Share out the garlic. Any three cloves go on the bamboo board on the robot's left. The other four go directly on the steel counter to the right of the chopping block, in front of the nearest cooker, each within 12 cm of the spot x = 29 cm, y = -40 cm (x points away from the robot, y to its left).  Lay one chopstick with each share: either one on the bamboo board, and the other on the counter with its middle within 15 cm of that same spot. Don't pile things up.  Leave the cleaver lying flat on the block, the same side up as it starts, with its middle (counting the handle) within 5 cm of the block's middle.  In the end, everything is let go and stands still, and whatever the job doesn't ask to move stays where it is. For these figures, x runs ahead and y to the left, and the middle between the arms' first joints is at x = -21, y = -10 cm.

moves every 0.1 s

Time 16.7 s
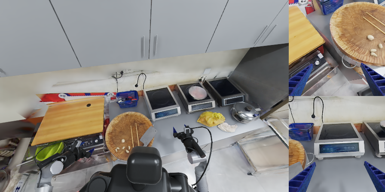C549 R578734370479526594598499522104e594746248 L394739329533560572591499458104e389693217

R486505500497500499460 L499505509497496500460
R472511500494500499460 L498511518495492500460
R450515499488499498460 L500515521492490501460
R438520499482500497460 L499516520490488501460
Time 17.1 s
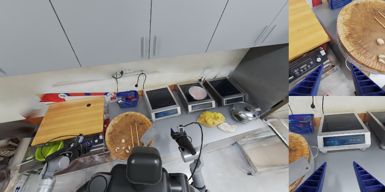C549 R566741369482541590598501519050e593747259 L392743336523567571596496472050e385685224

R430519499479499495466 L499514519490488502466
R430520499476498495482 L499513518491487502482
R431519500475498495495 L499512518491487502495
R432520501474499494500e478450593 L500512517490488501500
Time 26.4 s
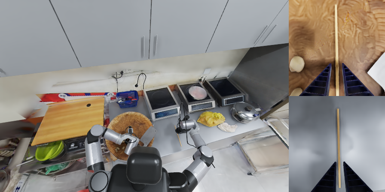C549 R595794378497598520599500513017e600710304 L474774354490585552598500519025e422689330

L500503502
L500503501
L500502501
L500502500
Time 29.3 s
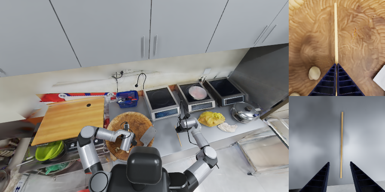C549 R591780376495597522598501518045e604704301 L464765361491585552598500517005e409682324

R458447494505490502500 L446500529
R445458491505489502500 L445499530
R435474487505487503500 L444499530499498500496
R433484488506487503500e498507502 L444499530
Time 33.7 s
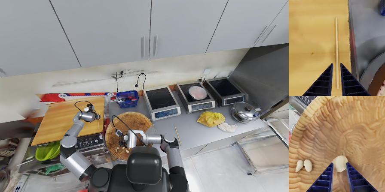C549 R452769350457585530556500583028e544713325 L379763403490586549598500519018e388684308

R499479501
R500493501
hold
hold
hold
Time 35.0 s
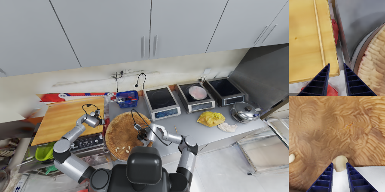C549 R494765362459585532561500579028e580709319 L396764388496590543600503504031e383678300

R564499516499504501490e544504473 L531500472495511501500
R565499517499505500490 L531501472495512501500
R565499518500505500490 L531501472494512501500
R567500519500505500490 L530500471494512501500
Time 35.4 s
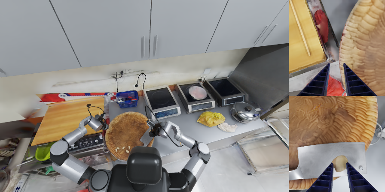C549 R517765368461586533565500576028e595709309 L407765377500593537599504489031e382676298

R567500519500505500490 L531500471494512501500
R567499520500505500490 L531500472494512501500
R567500519500505500490e516498480 L531499472495512501500
R568502519500505500490e511501484 L532499472495512501500
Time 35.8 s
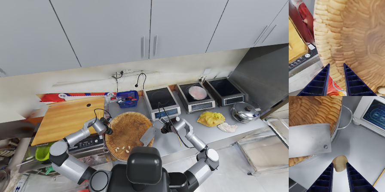C549 R548765377463586535569500573028e605706299 L420765364504596527595504471031e383675298

R566512517499505500490 L532500472495512501500
R565520518499505499490 L532500472495512500500
R555537515499505500490 L531500471495511500500
R545548513500504501490 L531500472495510501500
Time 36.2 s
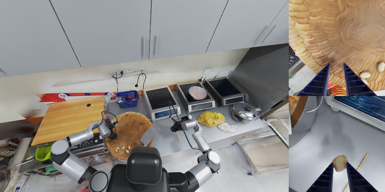C549 R572776385465586537572499569028e606709297 L433766353507598518590502456031e385674300

R529561506 L532500472496509501500
R519564504 L531499472496509500500
R509558500 L529500472497508500500
R506549500 L529500473498505500500
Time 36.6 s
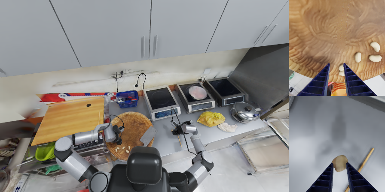C549 R579799386465586537573500568028e601720298 L445766341508599512585500447031e388674305

R503534501 L525500476499504500500
R502525500 L522499481
R503511501500501499518 L517499485
R500503500500501500518 L513499488
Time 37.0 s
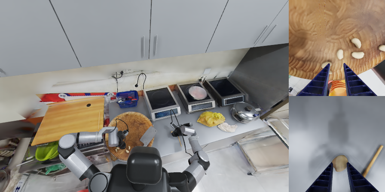C549 R579808386466586537574500568030e597724300 L453766334508599511584500445031e392673308

R500500501500500500515 L507500494
L503499499
hold
R498499501
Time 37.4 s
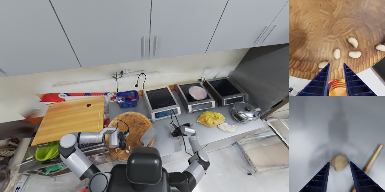C549 R580808386466587537574500568045e597723300 L455766333508599512583500445031e392674310

hold
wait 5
R500489500 L500509501
R500477500 L501518502
R502459501 L500524500
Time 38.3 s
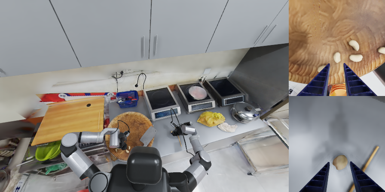C549 R579804386466587536574501568045e599722299 L455769334508599512583500444031e393675311

R501448501 L500524500
R498442501 L500519499
R494441500 L500513499
R486446499 L500507500500500500469
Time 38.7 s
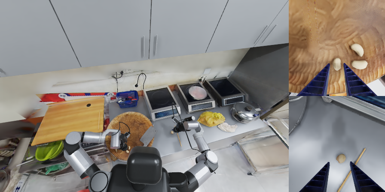C549 R578781386466587536574501567045e605711297 L456776334508599512583500444031e394678313

R480452499 L500504499500500500469
R477470498 L500502499500500500483
R479483499e499500502 L500502498499500500490
R489495498e499504500 L499494498499500500490
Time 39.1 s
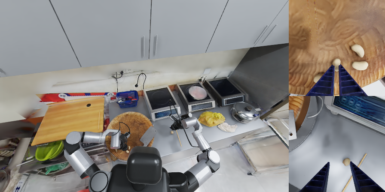C549 R570767385466587537574500568045e606706298 L456777334508599512583500444011e395678313

R496499499 L499487499500500500490
R502502499 L500475501
R502501499 L501468500
R502501500 L502479502
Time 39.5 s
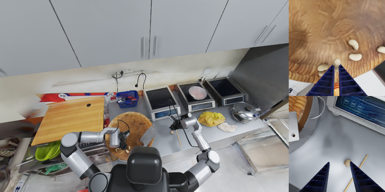C549 R568767385465586537573500568045e606707298 L455767334508599512583500444010e393674310

R502501500 L501494502
R502501500
hold
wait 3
R491499494500501499486 L487500507500498500491
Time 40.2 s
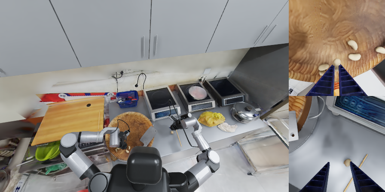C549 R568767385466586537573500568045e606707298 L456766334508599512583500444010e393673310

R481499488499501499486 L473499513501496500491
R463499480499499499491 L456499522502491500491
R455500474498500499500 L445499527503488499491
R448500470498499498500 L439500530504484499491
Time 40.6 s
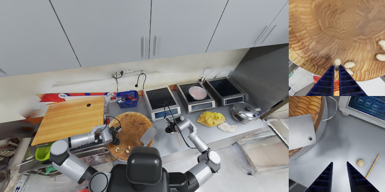C549 R554767376469588536576501564031e606707298 L436766344507598517589502455010e384673298

R447499469498499497500 L438500530505482499491
R444498469497499498500 L438499531505481499491
R445498469497500498500 L437499531505481499491
R446498470497500497500e474513525 L437499531506481499491
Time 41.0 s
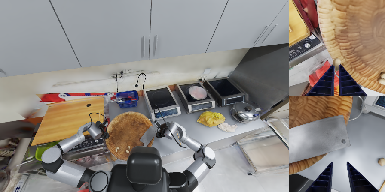C549 R534767363474591532578501562031e600709304 L410765356503596526598503480010e379673288

R446498469497500497500e468513528 L437499530506480499491
R445497469497500498500 L437499530505481498491
R447497470497500497500 L436499530505482499491
R447498470497500497500 L434502531505483499491
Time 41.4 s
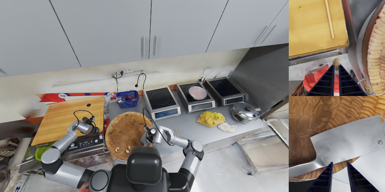C549 R512767350478593528581501559031e584713315 L384765368497594534600501505010e378675287

R447498470497500497500 L437505531504485499491
R448498470497500497500e451487526 L438514529503488500491
R448498471497500497500e450481523 L441522528503491500491
R450498472498500497500 L455531518501494501491
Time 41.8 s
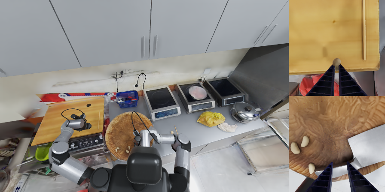C549 R491766338482595524582501557031e564710324 L361772380493593537598499519010e381681297

R450499470498500498500 L469536510500497501491
R453499472 L485531504
R455499475e453480504 L491521502
R466499481e465474503 L498509502501499500522
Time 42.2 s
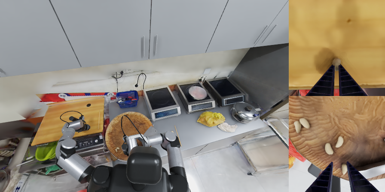C549 R472766326483596522582501557031e544706326 L355783381492593537598500520013e383689303

R476499487 L500503501500499500522
R488500493 L500500501500500500516
R496500497e494494500
Re499494501
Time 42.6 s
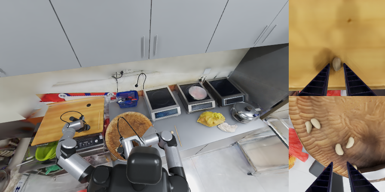C549 R468766324483596523582501557031e538702326 L355783381492593537598500521031e383689303

hold
hold
hold
R498508501500501499500 L501489500
R496517504 L501478500
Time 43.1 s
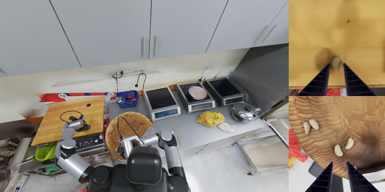C549 R467768324484596523583500556031e538702326 L355780381492593537598500521031e383687302

R495523504500501500500 L500464499
R496524504e499499500 L500458497
R497519502e498494501 L501463496
R500512505 L502473494
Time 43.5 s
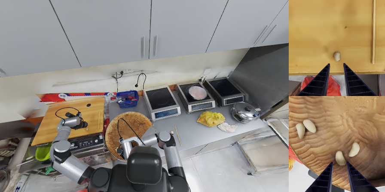C549 R466776326484596523583500556031e537703326 L355765380492593537598500521031e381681298

R500507503500501500469 L502487496
R500503501500500500469 L501496499
R500501499500500500483
R499501499500500500486
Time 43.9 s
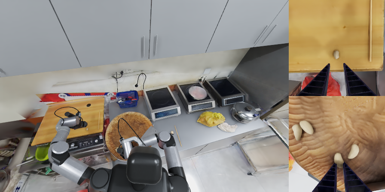C549 R466777326485596523583500555015e537702326 L356763379492593537598500521031e381679296

R499494499500500500486e499489501
R500486499500500500486e500484502
R500474502
R500467501
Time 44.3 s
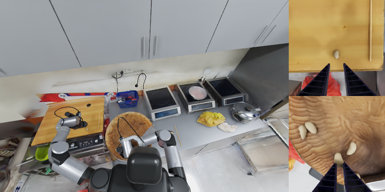C549 R466772326485596523584500555015e537698326 L356763379492593537598500521031e381679296

R499478501
R499493501
hold
hold
R515500504 L507501496500498500500
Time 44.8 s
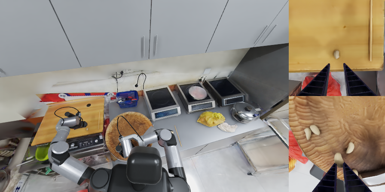C549 R465766326484596523584500555014e537695327 L356763379492593537598500521031e381679296

R529500510 L513501493500496500500
R548500517 L525501489500493499500
R560500519499501500490 L532501485500489499500
R565499521 L540501482499486499500
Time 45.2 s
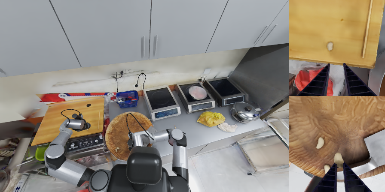C549 R487766335485596523584500554014e559695327 L365764374486593535593500537031e379676290

R564499521499501500490 L544501480499484498500
R564500522499502500490 L544501480499482498500
R564500522499503500490e558504475 L542502479498480498500
R565499522e553504471 L540501481499480498500
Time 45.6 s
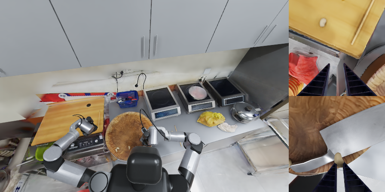C549 R514766345486596523585500553014e584694319 L382764365479594528576498564031e379674289

R566499522499503500490 L539500482499480499500
R565499523499504500490 L537500483499480499500
R565500524499504500490 L537500484499481498500
R566500524499503500490 L536500483499480498500
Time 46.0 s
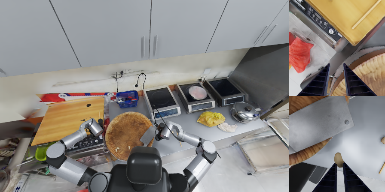C549 R541765355487597522586500551014e600693307 L396765358473595518551498586031e382673294

R566501524499503500490 L537500483499479498500
R565509524500504500490e517506479 L537500483499480499500
R564517524500504500490e512512484 L537500482499480499500
R556535519499504500490 L539501481499480498500
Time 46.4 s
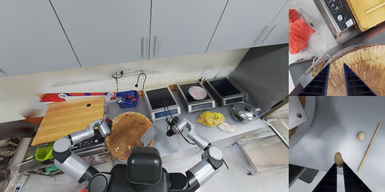C549 R567771366488597522587500548014e607695299 L411765350471595508520498598031e387672302

R548547517499504500490 L540501481499479498500
R532560509 L541500480499481499500
R521565506 L542500480499483499500
R510560501 L541500480499485498500
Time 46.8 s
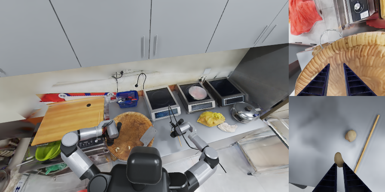C549 R579794370489597522589500547014e605705299 L428765341472596498490500600031e395671311

R506552499 L540500480500487499500
R502536500e492525500 L536500482500494499500
R502525499e494519499 L532500484
R501511501500500501517 L525500488
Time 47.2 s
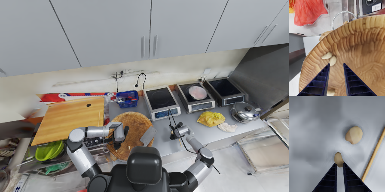C549 R580807370489597521589500546015e602714300 L442766335473596495482500598031e402671317

R501504500500500500517 L520500491
R500500500500501500513 L510500496
L504500499
hold
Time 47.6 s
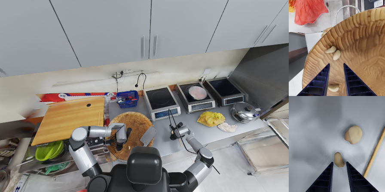C549 R580808370489597521589500546030e602713300 L445766333473596495482500598031e405671319

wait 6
R500489500 L499509499500498500500
R500477500 L498518499500497500500
R500459502 L494523498499497501500
R499448502 L493523498
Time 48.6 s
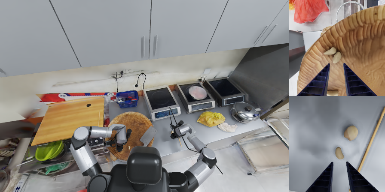C549 R580797370489597520589501546030e604708299 L445772333473596495479500598031e405673320

R496441504 L494518498
R493440503 L495512498
R485446503 L497507499500499500470
R479452502e498488504 L498504500500499500470
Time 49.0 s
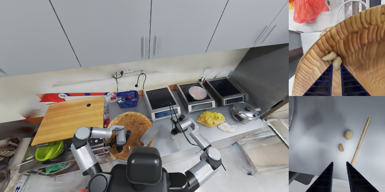C549 R576774370489597521589500545030e606699299 L444777333473596494479500598014e405676321

R475469501e496496506 L498502500500500501483
R475482503 L498502499500500501490
R485493501 L498494499500500500490
R495497501 L498486499500500500490
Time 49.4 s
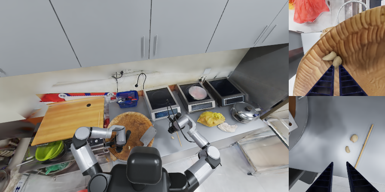C549 R569767370489597521589500546030e605698302 L443775332473596494479500598011e405675320

L499475501
L500469501
L500480502
L500494501
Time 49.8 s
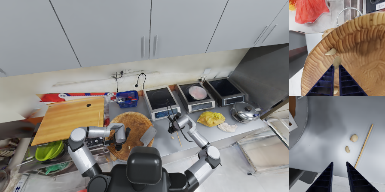C549 R569767370489597521589500546030e604698302 L444766333473596494479500598011e403671317

hold
hold
R491500497 L489499508500502501490
R482500493 L478499517500505502490
R467500488501500500500 L464499529501509503490
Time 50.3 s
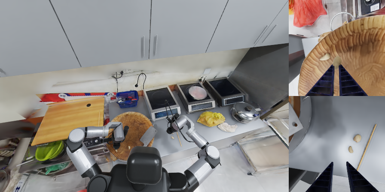C549 R565767369489597521589500545030e604698302 L440766336472596496483500599011e402671316

R459499485501502500500 L454500536501513504490
R451499482500501501500 L449500540502516505490
R450498482501502500500 L448499540502519505490
R450498482501502500500 L449499540502521505490
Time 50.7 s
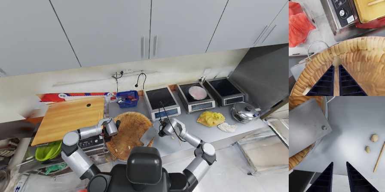C549 R547767362490597523592500540030e600700306 L420765352467594506511497599011e395671311

R449499482501502500500 L448500540502522506490
R450499482501503500500e474511521 L448500539502522506490
R449498481500503501500 L448499539502522506490
R450498482500503501500 L448500540502521506490
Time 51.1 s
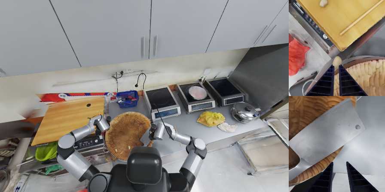C549 R524767353491597524594501533030e587704316 L397765371464590524550497587011e389673305

R451498483501503500500 L447500540502520506490
R451499482501503500500 L447503539502518505490
R450499482501503500500e459491520 L447507539502516504490
R451499482501503500500e456486518 L450517535501510503490
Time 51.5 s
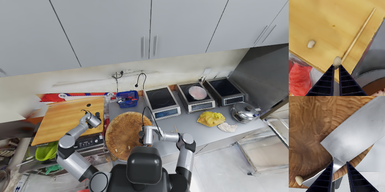C549 R506766346492596526596501528030e573704323 L379766386467588535571499571011e387676305

R452498484501503500500 L453525532501506503490
R451499483500502500500 L466531521500502502490
R451499483500502500500 L476534512
R456499485e454484504 L489528506
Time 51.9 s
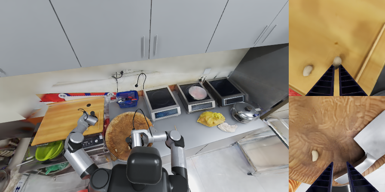C549 R485766338493596526597501524030e552702327 L365778396467587537575500566011e392686313

R460499487e459479501 L493520501
R470499492 L497509501500500500521
R477499492 L499503500500500500521
R489500497 L499500500501500500516
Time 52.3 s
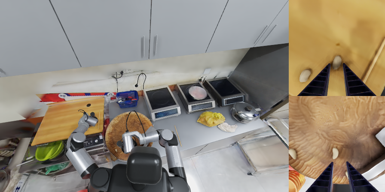C549 R471765334493596527597501524030e539697327 L364783397467587537574500567030e393690314

R497500499e496492500
Re500492500
R501499502
hold
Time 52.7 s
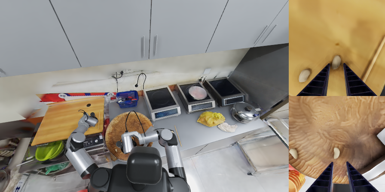C549 R471765333493596527597500524030e538695327 L364783397467586538575499567031e392689314

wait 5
R497509501500503500500 L500488500
R494518503500504500500 L500477500
R494524503500503499500 L502463501
R496524505e493505498 L505457499
